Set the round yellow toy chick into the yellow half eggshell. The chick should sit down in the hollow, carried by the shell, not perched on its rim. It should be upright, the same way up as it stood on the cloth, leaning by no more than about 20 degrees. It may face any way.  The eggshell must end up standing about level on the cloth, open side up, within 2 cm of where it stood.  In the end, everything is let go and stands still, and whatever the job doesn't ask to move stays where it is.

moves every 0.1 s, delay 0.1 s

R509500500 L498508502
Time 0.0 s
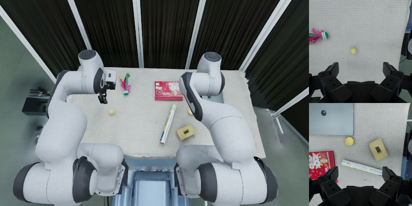C561 R559729385500600500495500400085e556644266 L434727387501600502499502400085e431645267

R517500500 L497516504
R534500500 L493532509500500500493
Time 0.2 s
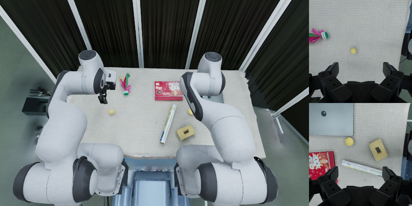C561 R562729384500600500495500400085e556644266 L434730388501600502500502400085e431644269

R543500501 L491542512500500500493
R553500502 L490550513499501501491
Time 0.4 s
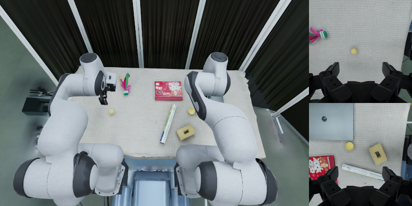C561 R571729384500600500495500400085e556644266 L432739390501600502500502400078e431642274

R556500502 L491553513
R557500502 L491553514500500501493
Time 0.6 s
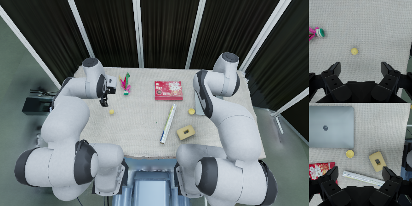C561 R583729384499600500495500400085e556643268 L430750392500600501499501400074e432639282

R556500502 L490554513
R555500502 L491554511500501500494
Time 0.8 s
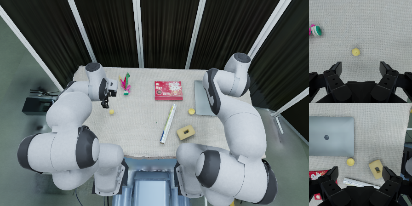C561 R594729383499600500495500400085e557642271 L428761395500600501499501400071e431638293

R556501502 L493554511
R548500502 L495545509500500500494
